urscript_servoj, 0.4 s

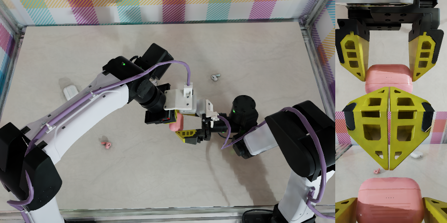R joints 20 113 31 74 -65 -7, 287 -39 106, 8 99 -7, 100 -8 0, 60. L joints -40 110 97 -59 24 52, 288 -20 150, -6 -48 -87, -100 9 2, 0. Camera -6 2 812, 42 -1 -91, -3 -100 -1
servoj([0.3516, 1.9772, 0.5462, 1.2856, -1.1336, -0.1178]) # right
rq_move(90) # right
servoj([-0.6925, 1.9212, 1.6862, -1.0370, 0.4140, 0.9045]) # left
rq_move(255) # left

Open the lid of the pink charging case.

servoj([0.3501, 1.9745, 0.5424, 1.2781, -1.1272, -0.1167]) # right
rq_move(201) # right
servoj([-0.6956, 1.9156, 1.6089, -0.9581, 0.3989, 0.8960]) # left
